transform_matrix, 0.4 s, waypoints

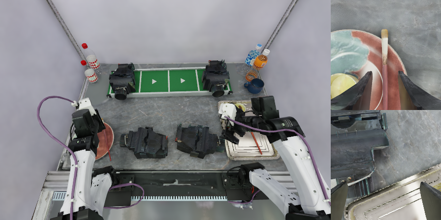R 188 -203 188, 37 62 -69, 92 -36 16, 83. L 255 377 135, 77 29 -58, 35 -94 0, 27. Camera -104 34 853, 50 2 -87, -2 -100 -3
right matrix: 0.151 0.918 0.367 0.188 0.697 -0.362 0.618 -0.203 0.701 0.162 -0.695 0.188; gripper: 0.083
left matrix: 0.541 0.349 0.765 0.255 0.200 -0.937 0.286 0.377 0.817 -0.002 -0.576 0.135; gripper: 0.027

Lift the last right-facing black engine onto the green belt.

right matrix: 0.139 0.965 0.221 0.156 0.792 -0.242 0.560 -0.169 0.594 0.097 -0.798 0.147; gripper: 0.084
left matrix: 0.540 0.349 0.766 0.255 0.200 -0.937 0.286 0.377 0.817 -0.001 -0.576 0.135; gripper: 0.028
